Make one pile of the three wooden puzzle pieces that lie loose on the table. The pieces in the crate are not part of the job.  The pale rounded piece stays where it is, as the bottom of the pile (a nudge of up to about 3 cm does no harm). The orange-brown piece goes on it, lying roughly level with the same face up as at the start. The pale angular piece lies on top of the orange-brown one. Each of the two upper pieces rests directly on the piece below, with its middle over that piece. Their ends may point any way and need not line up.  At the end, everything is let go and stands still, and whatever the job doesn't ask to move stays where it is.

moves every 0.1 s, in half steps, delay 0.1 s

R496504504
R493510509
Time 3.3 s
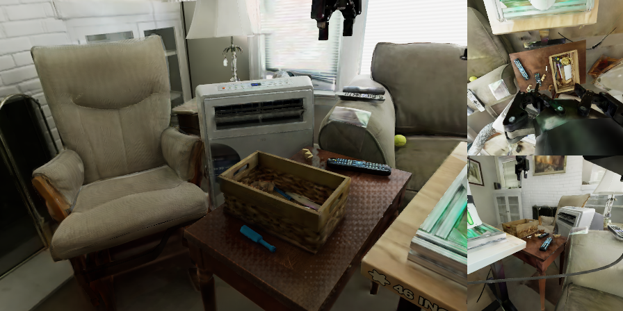C526 R560517432502600495421499439084e639417352

R477534529500504498495
R459558549498506498495
R436596574498510496491
R421626596495514495495
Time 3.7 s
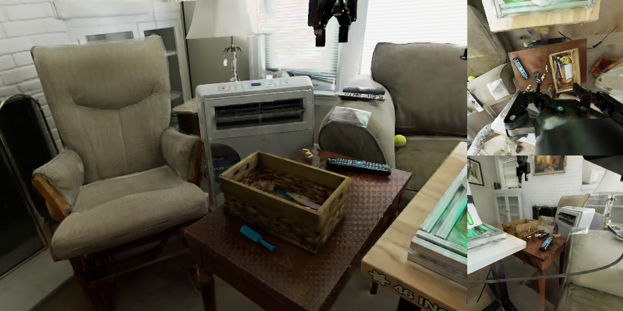C526 R559520434502600496421499439079e637416354

R408650611493518495490
R403666620493518493495
R400674623491518493491
R398676625493518493495
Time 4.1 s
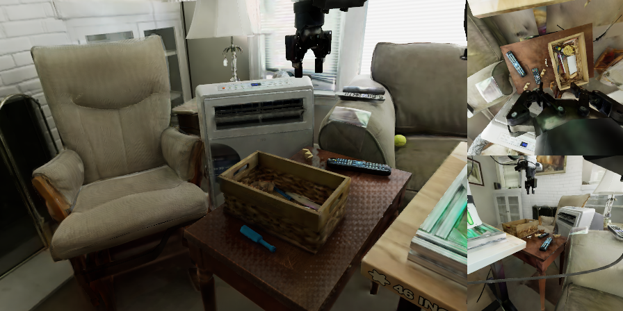C526 R547542447503600494417499444068e616416376

R396676625493520493489
R398674625493520495494
R403672620495518495491
R411672613496516496500
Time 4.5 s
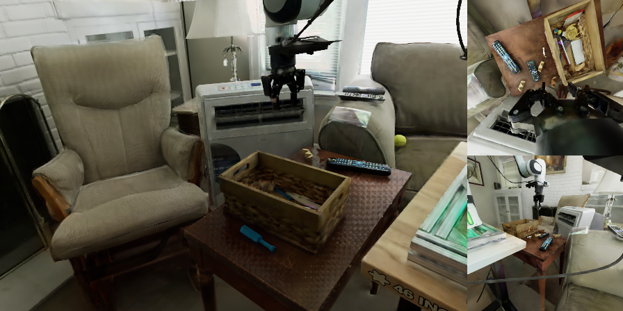C526 R535567462505599489413499450057e595428400

R426670591498514498494
R438670574498512498500
R453656548500510500500
R463644528500508500500
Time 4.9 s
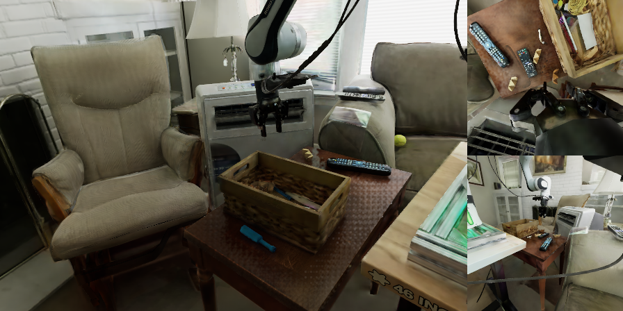C526 R527589471507599487411500454052e583445415

R469616512500506502500
R470592500502506502500
R471560495502506502500
R473538495502506502500
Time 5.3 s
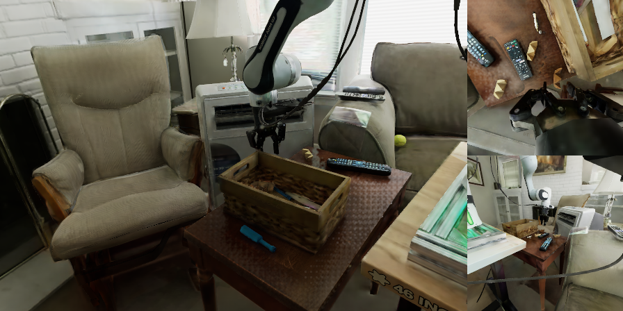C526 R524611472507599486411500455052e576461421

R476516501502506502500
R481504506502506502500
R485498508
R487498508
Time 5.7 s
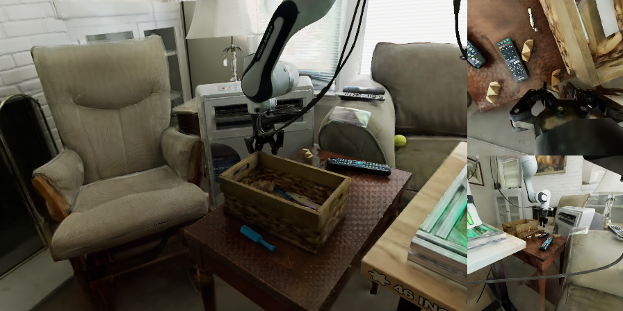C526 R523615471507599486411500455052e574464422

R489498507
R491500505
R493500505
R496502502
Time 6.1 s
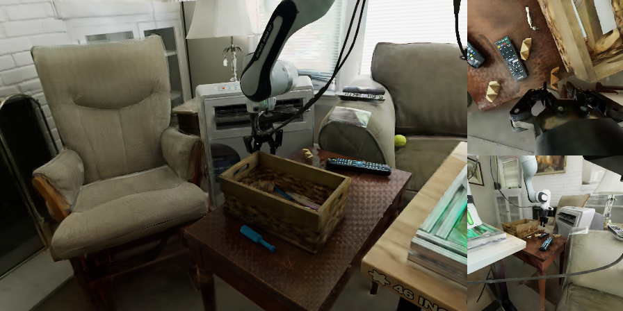C526 R522614472506599487410500457052e574464422

hold
hold
hold
hold
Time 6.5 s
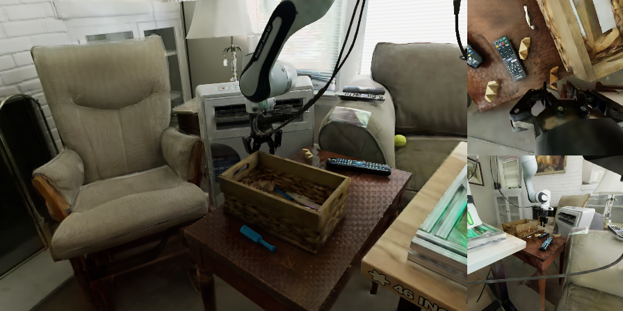C526 R521614472506599487409500458052e574464422

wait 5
R500504498
R500508496
R501524494
R501538490500498500500
R503550490
R503554492
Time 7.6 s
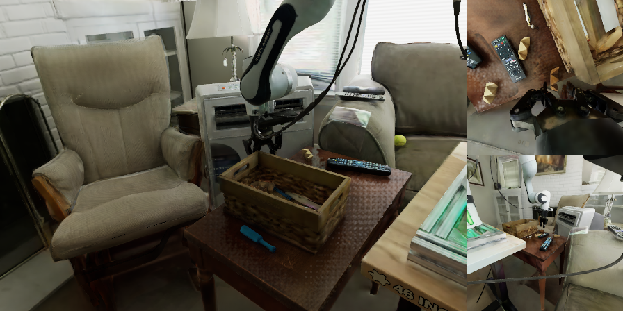C526 R521617471506599487410500457052e573466422

R502548496
R500542500
R498530502
R498520502
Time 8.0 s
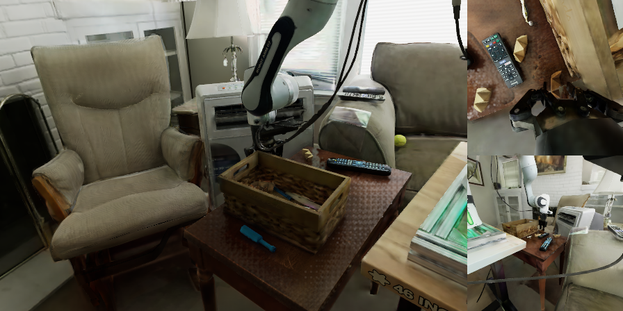C526 R522624469507599487410500457052e572470423

R496510502
R496504502
hold
hold
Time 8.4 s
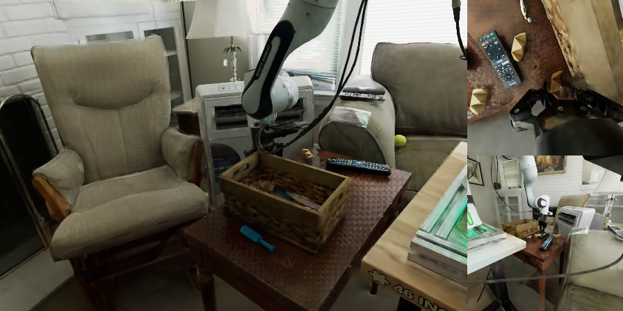C526 R522626470506599487410500457052e571472423

R500502500500498500494
R500502500500498500494
R502502500500498500460
R500502500500498500460
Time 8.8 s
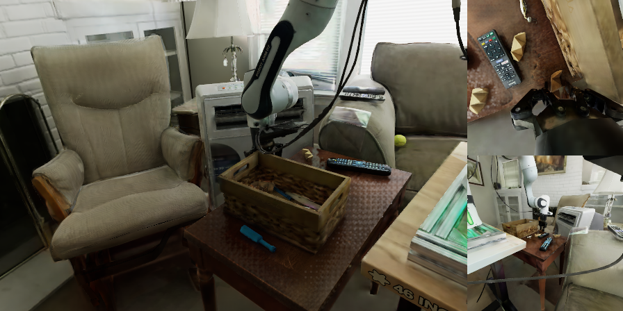C526 R522626470506599487410500457044e571472423

R500502500500498500460
R500502500500498500466
R500500500500498500475
R502500500500498500477
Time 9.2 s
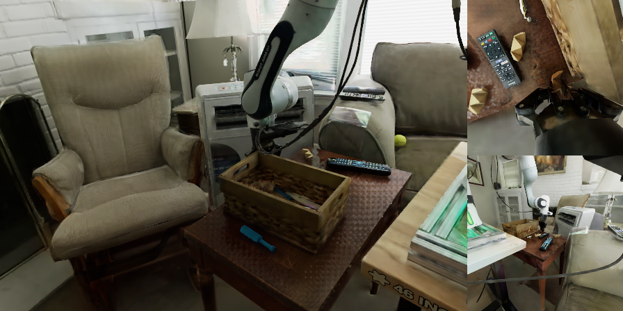C526 R522626470506599487410500457023e571472423

R502500500500498500477
R502498500500498500477
R502494500
R502478500
R502462500
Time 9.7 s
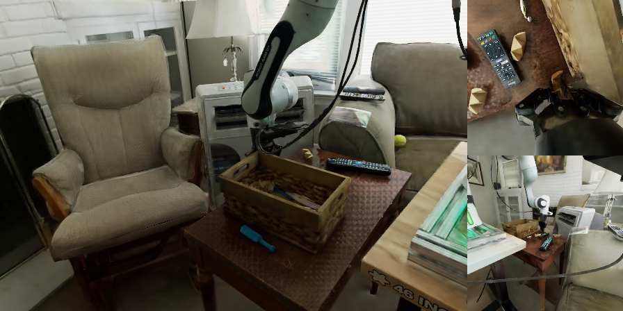C526 R522626470506599487410500456023e571472423

R502438500
R504418500
R520410502
R538410500
